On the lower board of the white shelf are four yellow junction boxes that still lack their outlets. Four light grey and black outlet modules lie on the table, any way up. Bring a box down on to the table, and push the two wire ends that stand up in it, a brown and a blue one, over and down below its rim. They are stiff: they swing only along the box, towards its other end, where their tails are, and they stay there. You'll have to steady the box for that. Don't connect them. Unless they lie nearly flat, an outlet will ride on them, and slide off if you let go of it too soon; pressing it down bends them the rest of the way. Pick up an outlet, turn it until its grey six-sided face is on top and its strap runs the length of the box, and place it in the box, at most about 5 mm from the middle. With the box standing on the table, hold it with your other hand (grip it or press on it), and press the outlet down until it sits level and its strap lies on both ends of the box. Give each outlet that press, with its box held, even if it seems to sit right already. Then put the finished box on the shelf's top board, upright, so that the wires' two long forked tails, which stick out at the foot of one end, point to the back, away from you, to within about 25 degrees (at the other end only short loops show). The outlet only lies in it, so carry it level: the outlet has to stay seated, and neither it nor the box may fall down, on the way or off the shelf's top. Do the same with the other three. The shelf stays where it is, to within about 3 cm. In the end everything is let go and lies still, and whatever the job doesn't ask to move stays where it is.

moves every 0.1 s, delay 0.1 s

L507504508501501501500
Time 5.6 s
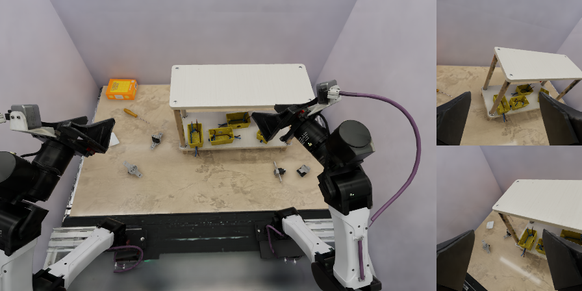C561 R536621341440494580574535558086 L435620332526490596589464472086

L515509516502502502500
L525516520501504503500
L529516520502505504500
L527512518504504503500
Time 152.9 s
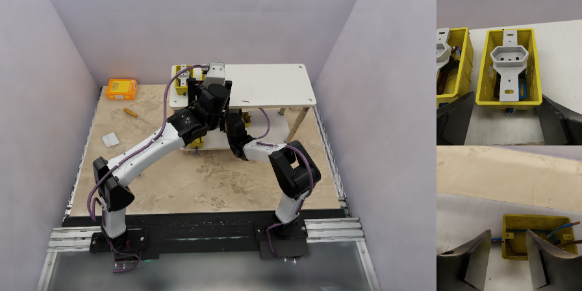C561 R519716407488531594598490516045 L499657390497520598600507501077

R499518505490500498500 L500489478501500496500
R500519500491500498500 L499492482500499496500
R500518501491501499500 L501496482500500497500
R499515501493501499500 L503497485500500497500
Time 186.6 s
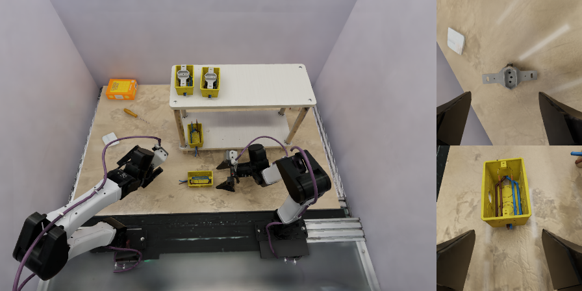C561 R508738344404528498500506600085 L427727351484570569566560455085

R501496494504495505500 L490506504503494504500
R502498494502495504500 L489510501501495504500
R502499493501496504500 L489513499500495505500
R503500493500496503500 L488514499500496505500
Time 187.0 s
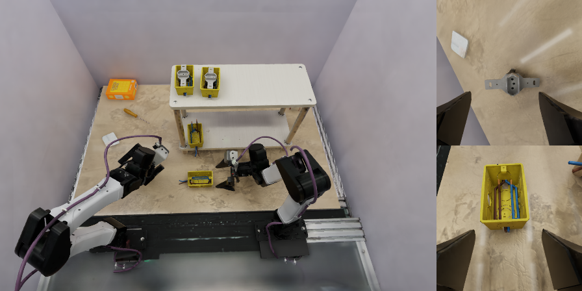C561 R508737345403526497498502600085 L428727353484568571567561457085

R502501493500497502500 L487512498500496505500
R501501493 L487508498500496504500
R501502494 L488506497500496504500
R501502496 L488505497500496504500
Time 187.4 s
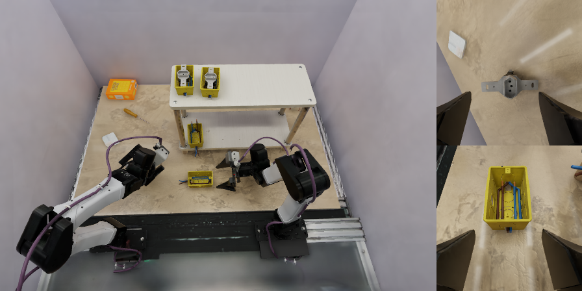C561 R509737344403523495495501600085 L428729354483568571567561458085

R501502499 L489505496500496505500
L489506495499496505500
L489505495499497505500
L491503497500497504500
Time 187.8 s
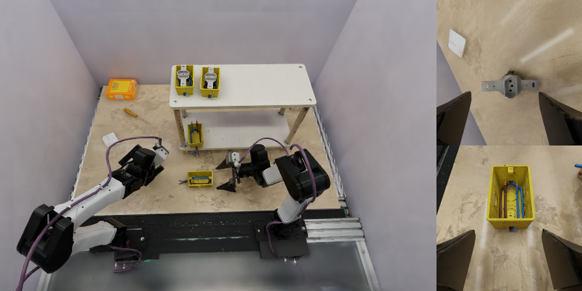C561 R509737343403523494494501600085 L427730353482568571567561458085

L494501498500498503500
L496499500
L499499501
L500499501
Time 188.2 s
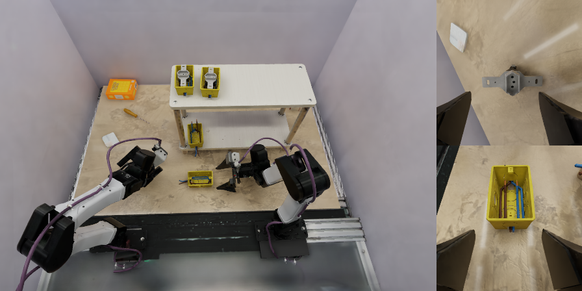C561 R509737343403523494494501600085 L425730352478568570566563460085

hold
hold
hold
R493501505500502500500 L500505503501501498460
R486502509501503501500 L500511506501502498460
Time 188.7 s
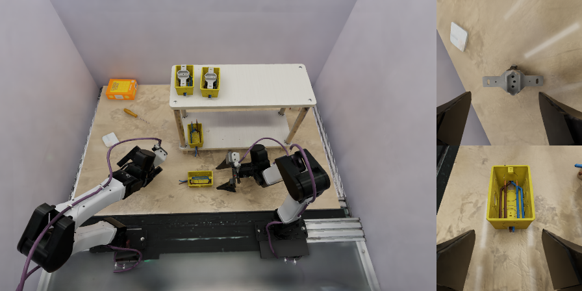C561 R509737343403523494494501600085 L425731352478568570566564460080

R480503509501503502500 L498518507500502498471
R476501505501502503500 L498522505499502498500
R480495505502502503500 L501516504500503497500
R482493506503502504500 L503511505501503497500
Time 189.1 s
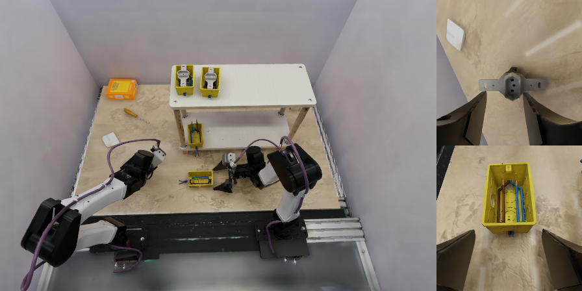C561 R505740343403523495496504600085 L422735353476568569566564460046

R484494506503502504500 L505508506501503497500
R484498505502501503500 L504508505501503497500
R486500503501501503500 L503509502500502497500
R488499504502500503500 L503507501500502497500
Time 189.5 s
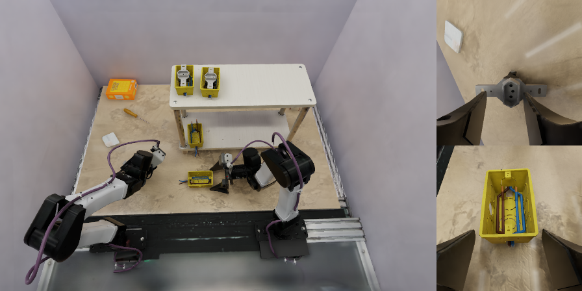C561 R502741343403522495496504600085 L421737355476567570566564461046

R489499504503500503500 L504506501500502498500
R489499503503499503500 L503506501
R489498503504499503500 L503507500
R490496504504500503500 L503506499
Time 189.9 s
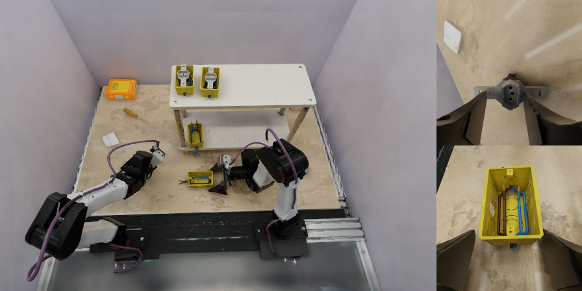C561 R500743342402521494495505600085 L421738355476567571566564461046

R492494506504500503500 L504505499499502498500
R492492506503500503500 L504504499499502498500
R493493506503500502500 L504504499499502498500
R493493505502500502500 L504504499499502498500
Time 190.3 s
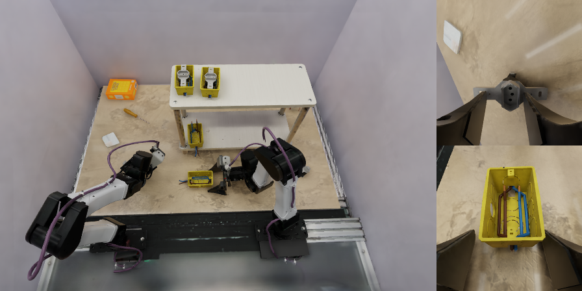C561 R500744342402520494495504600085 L421738355476566571566565462046

R493494505 L503504499
R494494505502500502500 L503503499
R495495505 L502501499
R498497504
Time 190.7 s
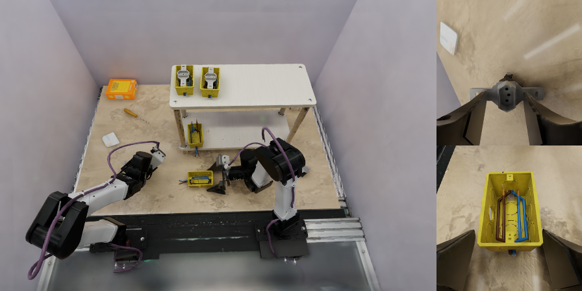C561 R499743343402519494495503600085 L421739355478567571566563460046

hold
hold
hold
hold
R500501500500500500460 L500500500500500500460
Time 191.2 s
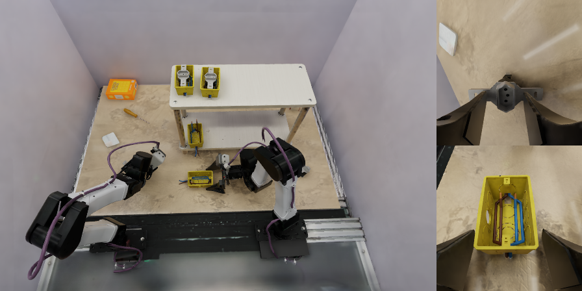C561 R498742344402519495495502600085 L422740355479568571566563460046

R500501499500500500460 L500500500500500500460
R500501499500500500460 L500500500500500500466
R500501500500500500460 L500500500500500500479
R500501500500500499460 L500500500500500500479
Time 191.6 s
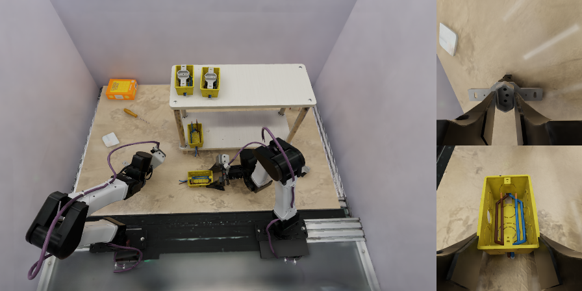C561 R498742344402518495495502600060 L422740355479568571566563460022

R500500500501500499460 L500500500500500500479
hold
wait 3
L497489494497498501490
L494479488494497502490
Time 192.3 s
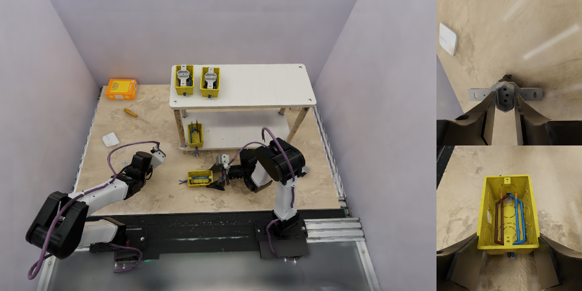C561 R498742344402519495495502600060 L422740355479568570566563460022

L500474486494492499490
L509471490497488495490
L522476491497486491490
L531481488496485489490
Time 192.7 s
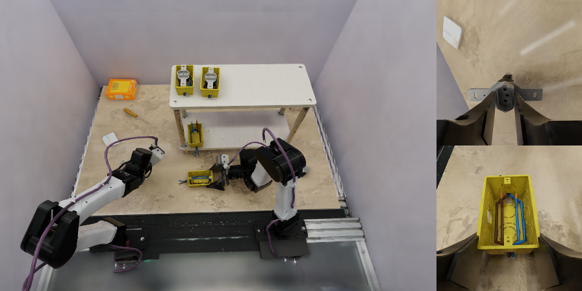C561 R498742343402519495495501600060 L423733353478571567570560461022

L529485488497485490490
L532487489497485490490
L533489489497485489490
L538487491497485488490
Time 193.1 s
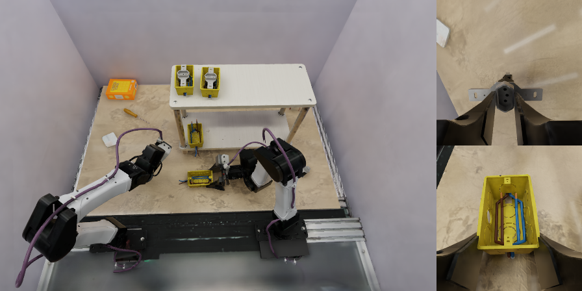C561 R498742343402519495495501600060 L435729351481575563579550465022

L527489494499487491490
L528489493499487491490
L530490491498487491490
L539488492497487489490
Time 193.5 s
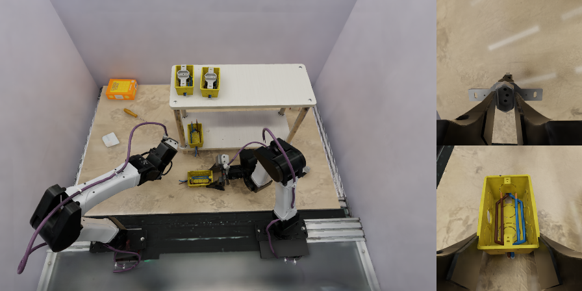C561 R498742343402519495495501600060 L445727349484579560587540472022

L544486493498486488490
L544486491498485487490
L543488489497485488490
L543489488496485488490
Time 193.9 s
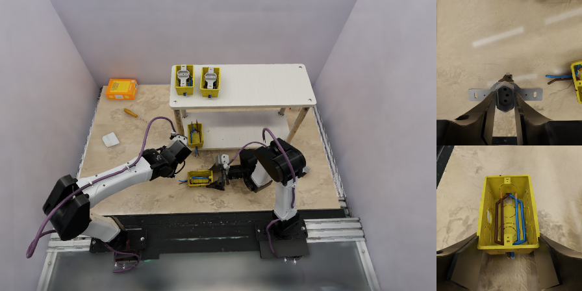C561 R498742343402519495495501600060 L459724349487581558594529480022

L543489489495484488490
L542490489495484489490
L542490490495485489490
L543490491496485489490
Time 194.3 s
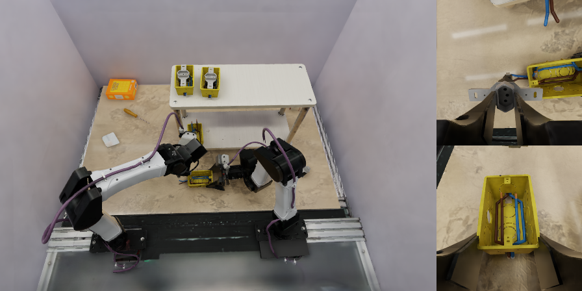C561 R498742343402519495495501600060 L473721347491584554598517491022

L539491492496487490490
L535493496497488490490
L528496499497489491490
L523498501497490492490
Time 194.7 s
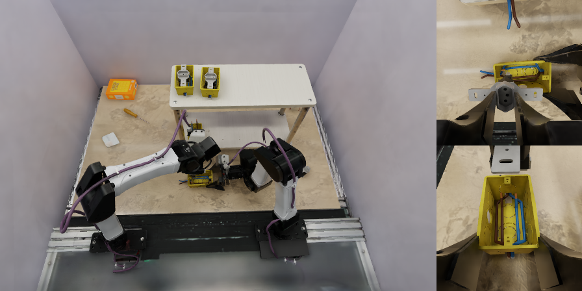C561 R498742343402519495495501600060 L486719347495585552600505501022

L518498501498492494490
L510502499498495497490
L504504498499497499490
L501506497
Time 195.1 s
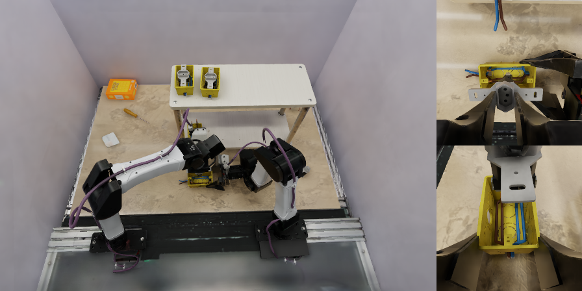C561 R498742343402519495495501600060 L490720348497587550600499508022

L500509498
L499511497499500502490
L498512497
L499511498
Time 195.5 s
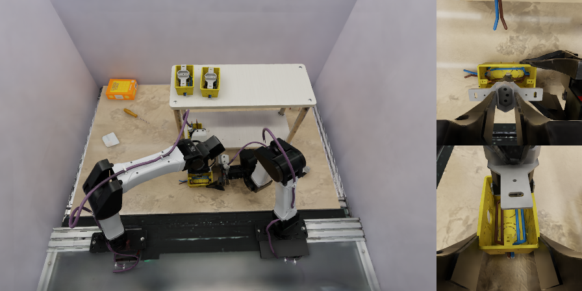C561 R498742343402519495495501600060 L490721348497587550600499508022

L499510498
L499508498
L499505499
L499505498
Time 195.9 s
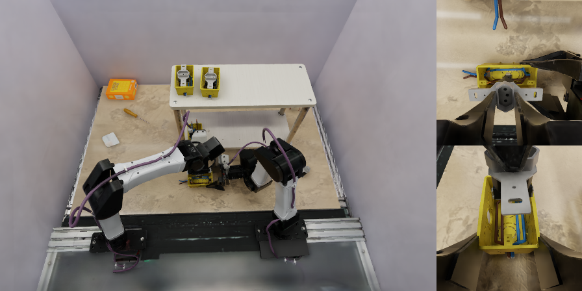C561 R498742343402519495495501600060 L490723348497587550600498508022

L498505498
L498505498
L498505498
L498504498
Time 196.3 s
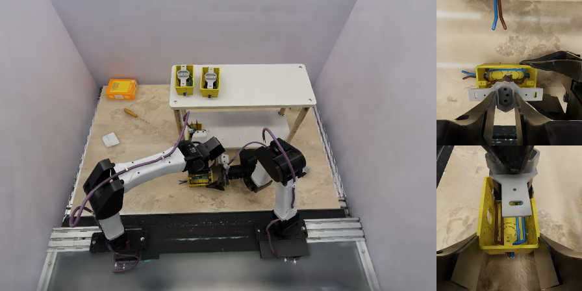C561 R498742343402519495495501600060 L490723348497587550600499508022

L498502498
L498500498
hold
hold
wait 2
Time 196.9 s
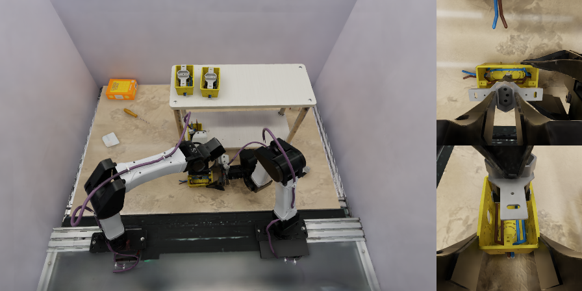C561 R498742343402519495495501600060 L490724348496587549600500508022

hold
hold
hold
hold
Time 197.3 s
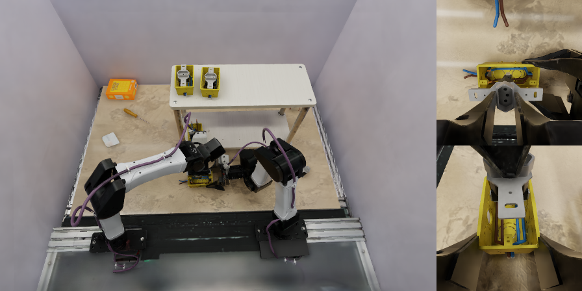C561 R498742343402519495495501600060 L490724347496587549600501508022

hold
L502507500500501501490
L503513499499501501490
L504514499
L505516501
L506516503
L506515503
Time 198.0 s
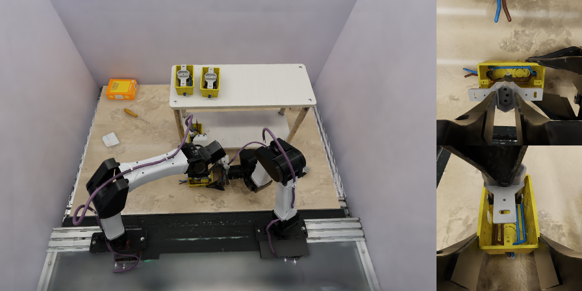C561 R498742343402519495495502600060 L489728346494588547600503507022

L506514504
L507512504
L507510504
L507509504
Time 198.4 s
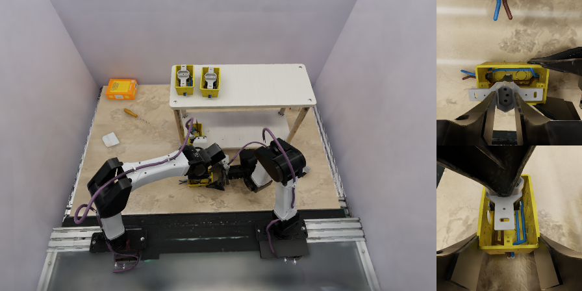C561 R498742343402519495495502600060 L489731346494588547600503507022

L506508504
L506508504
L506508504
L505506503
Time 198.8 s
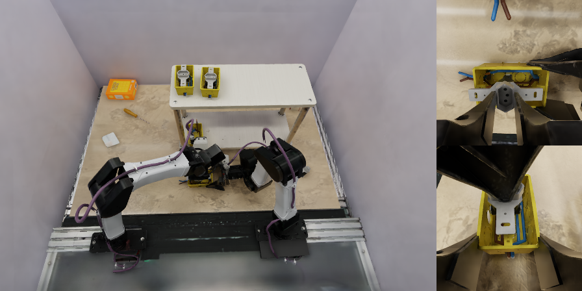C561 R498742343402519495495502600060 L489733346494588547600503507022

L505505503
L505504503
L505503503
L505503503
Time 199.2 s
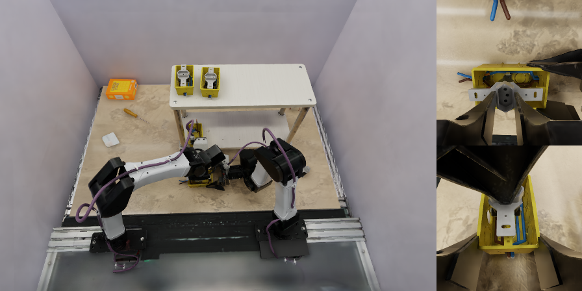C561 R498742343402519495495502600060 L489734346494588547600503507022

L504503503
L503502502
L502501501
hold
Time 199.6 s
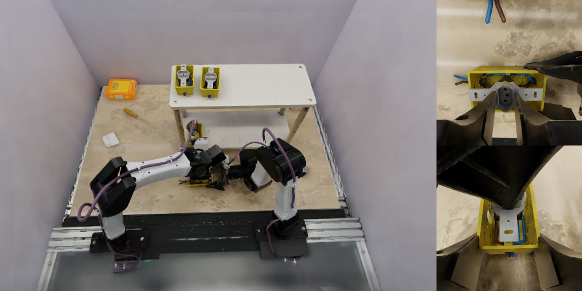C561 R498742343402519495495502600060 L490734347495588548600502507022

hold
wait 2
L499500500499501501523
L499500500499501501523
L500500500499500500522
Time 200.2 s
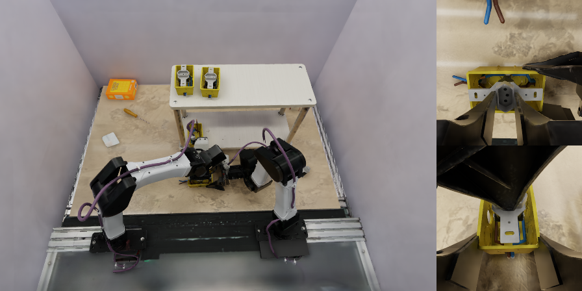C561 R498742343402519495495502600060 L491734347495588548600501507032

hold
hold
hold
hold
hold
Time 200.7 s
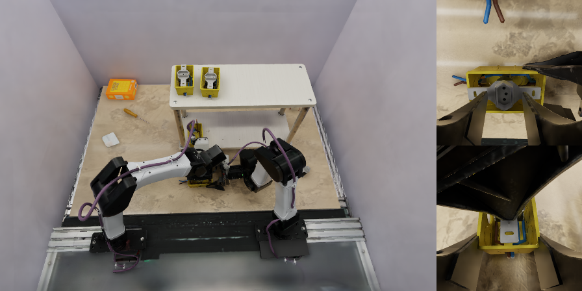C561 R498742343402519495495502600060 L491735347495588548600501507044

hold
L500492500
L500485500500501498500
L501486500499501493500
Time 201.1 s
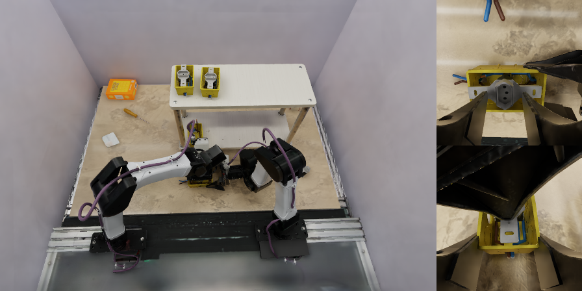C561 R498742343402519495495502600060 L490735346495588547600502507044

L501488499498500487500
L500489500497500481500
L500490500497499477500
L504490502499500481500
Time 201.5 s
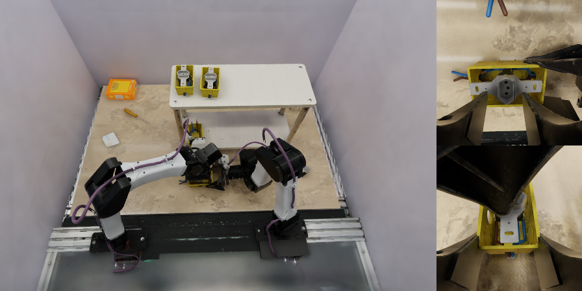C561 R498742343402519495495502600060 L489734345502590543600494507044

L508491502501501486500
L510492503502501491500
L507494502502501493500
L504494502502500495500
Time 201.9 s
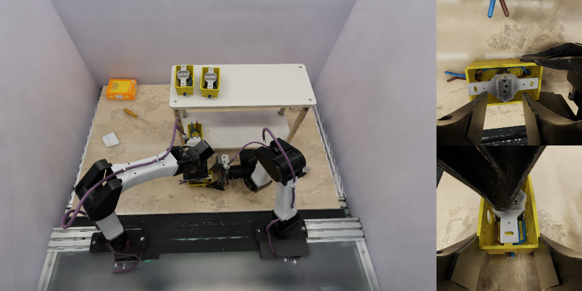C561 R498742343402519495495502600060 L490733345511590542598484508044

L502495502502500496500
L501494502502500497500
L501494502502500497500
L500496502
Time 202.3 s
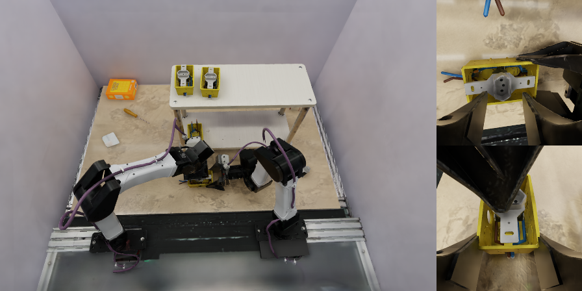C561 R498742343402519495495502600060 L491732345514589542598481507044

hold
L499502501
L499502500
L499502499
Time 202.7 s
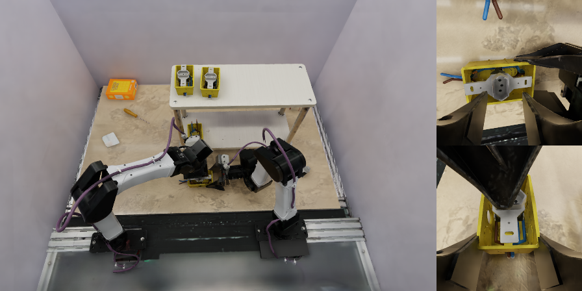C561 R498742343402519495495502600060 L491731346516589544598479507044

L499502499
L499502499
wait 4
L500502499499500501460
L500502500499500501460
L500501500499500501468
L500502500
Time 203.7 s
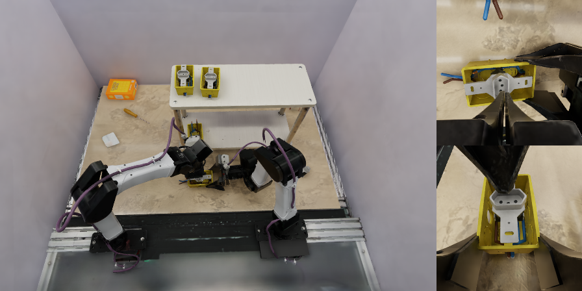C561 R498742343402519495495502600060 L491731346516589544598479507000

L500501500
hold
hold
hold
L501501503
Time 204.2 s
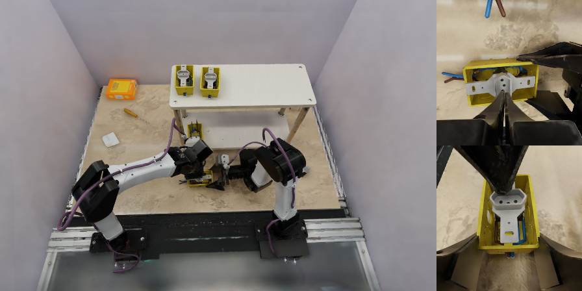C561 R498742343402519495495502600060 L490732345515589542598481507000

L500504505
L499507503
L498511501500500500500
L495514497499500502500
